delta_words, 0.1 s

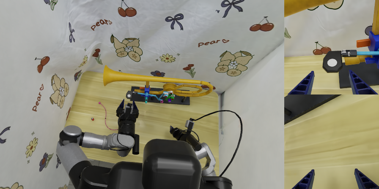R 223 1227 327, -21 69 69, 87 45 -19, 60. L -63 1081 447, 2 22 98, 99 15 -6, 53. Camera 1292, 1 91 41, 100 -1 0

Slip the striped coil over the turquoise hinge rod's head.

R right 16 down 12 near 38 tipnear 10 cw 14 tipleft 9 close 1 L right 0 tipaway 0 open 1
